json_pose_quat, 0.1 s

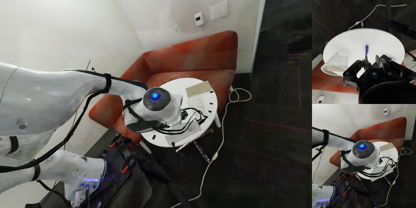R 489 -203 91, 16 34 -93, -88 47 2, 37. Camera 367 -524 574, 22 73 -64, 63 -61 -48
{"arm": {"position": [0.489, -0.203, 0.091], "rotation": [0.158, -0.504, 0.842, 0.108], "gripper": 0.037}}

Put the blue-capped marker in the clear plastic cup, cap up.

{"arm": {"position": [0.506, -0.198, 0.064], "rotation": [0.185, -0.516, 0.828, 0.115]}}
